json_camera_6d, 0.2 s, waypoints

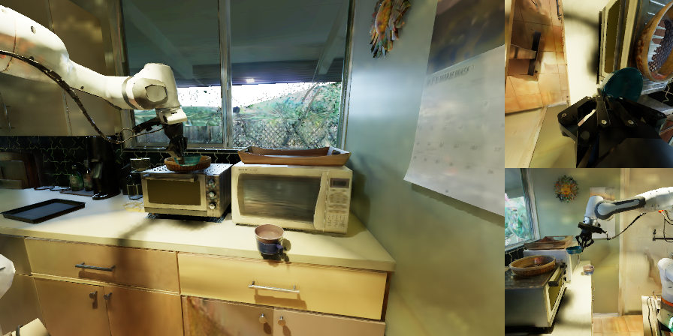R -286 -28 772, 5 88 47, 14 -47 87, 5. Camera 689, 0 -98 -19
{"arm": {"position": [-0.286, -0.028, 0.772], "rotation": [-0.989, -0.025, 0.146, 0.140, -0.474, 0.869], "gripper": 0.005}}

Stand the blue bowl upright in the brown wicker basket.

{"arm": {"position": [-0.304, -0.051, 0.810], "rotation": [-0.989, -0.021, 0.149, 0.142, -0.461, 0.876], "gripper": 0.000}}
